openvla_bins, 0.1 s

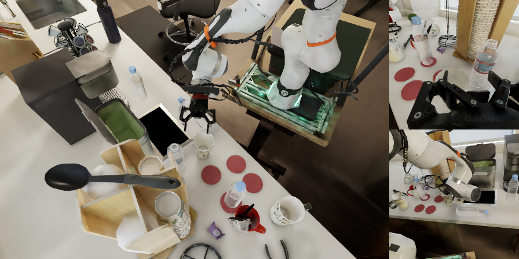R 6 13 885, -10 98 -15, -99 -10 6, 88. Camera 923, 0 -52 -85

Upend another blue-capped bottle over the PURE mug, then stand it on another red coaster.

123 122 133 127 130 132 255
